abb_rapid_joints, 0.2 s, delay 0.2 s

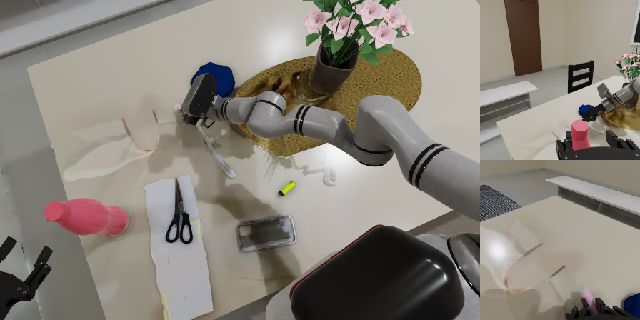R joints 63 117 -123 -26 -125 -19 176, 569 -19 38, 63 34 -70, 54 -84 7, 17. L joints -4 -73 52 66 67 95 -110, 371 353 336, 62 -69 -37, -75 -66 0, 58. Camera 192 62 873, 20 -14 -97, -57 -82 0
T_ROB_R: MoveAbsJ [63.2,116.9,-123.1,-25.9,-125.2,-19.2,175.8], vmax, fine, tool0;
T_ROB_R: g_MoveTo 16.7;
T_ROB_L: MoveAbsJ [-4.1,-73.2,52.0,65.8,67.1,94.7,-110.4], vmax, fine, tool0;
T_ROB_L: g_MoveTo 57.8;

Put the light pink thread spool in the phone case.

T_ROB_R: MoveAbsJ [56.3,109.0,-126.6,-48.1,-143.4,-29.7,195.8], vmax, fine, tool0;
T_ROB_R: g_MoveTo 2.7;
T_ROB_L: g_MoveTo 58.2;
